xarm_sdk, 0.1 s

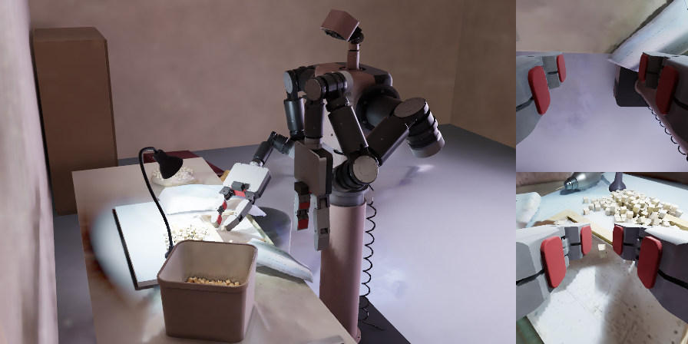R 479 14 28, 65 56 -52, 64 -77 -3, 35. L 336 417 153, -2 -3 -100, 0 -100 3, 105. Camera 945 1681 851, -32 -88 -34, -94 34 0
right.set_servo_cartesian([479.1, 13.9, 27.7, -176.7, -58.8, 36.6])
right.set_gripper_position(278)
left.set_servo_cartesian([335.5, 417.1, 152.9, 178.4, 1.3, 0.1])
left.set_gripper_position(844)

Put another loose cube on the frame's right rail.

right.set_servo_cartesian([479.3, 14.1, 27.9, -176.8, -58.8, 36.7])
right.set_gripper_position(254)
left.set_servo_cartesian([334.6, 415.1, 152.0, 178.3, 1.3, 0.1])
left.set_gripper_position(845)
